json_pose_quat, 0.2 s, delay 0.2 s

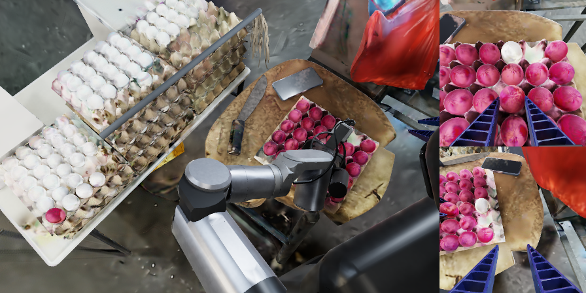R 227 -401 260, 68 18 -71, 26 -97 0, 44. L 296 -185 177, 31 -66 -68, -91 -42 0, 40. Camera 128 256 984, 36 -18 -91, -44 -90 0
{"right": {"position": [0.227, -0.401, 0.260], "rotation": [0.051, -0.916, -0.118, -0.380], "gripper": 0.044}, "left": {"position": [0.296, -0.185, 0.177], "rotation": [0.213, 0.773, -0.493, 0.338], "gripper": 0.040}}

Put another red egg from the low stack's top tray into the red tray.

{"left": {"position": [0.295, -0.185, 0.162], "rotation": [0.214, 0.773, -0.493, 0.336], "gripper": 0.036}}
